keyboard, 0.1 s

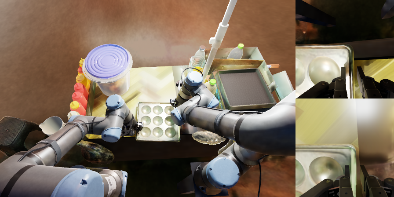R 164 944 486, -11 99 2, 99 11 -3, 19. L -88 946 338, 23 97 -11, -97 24 3, 20. Camera 984, -2 86 51, 100 2 0

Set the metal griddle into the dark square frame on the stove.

R> x19 L> s1 x20
